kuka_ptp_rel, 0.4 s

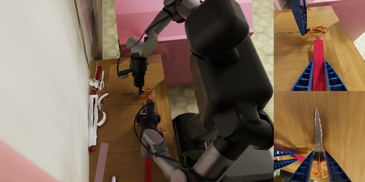R joints -20 -67 42 -109 109 -57 130, 264 -219 39, 3 34 -94, -7 -94 -34, 29. L joints -35 29 -69 -81 -73 -30 -4, 231 -109 21, -8 -86 -51, -100 9 0, 25. Camera 340 468 1214, -4 -51 -86, -100 8 0

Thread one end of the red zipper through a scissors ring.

R: PTP_REL {A1 0.33, A2 0.19, A3 -0.42, A4 0.01, A5 0.08, A6 -0.16, A7 -0.08}
R: GRIP(0.0)
L: PTP_REL {A1 -0.10, A2 0.16, A3 -0.26, A4 -0.12, A5 0.28, A6 0.23, A7 0.11}
L: GRIP(21.6)
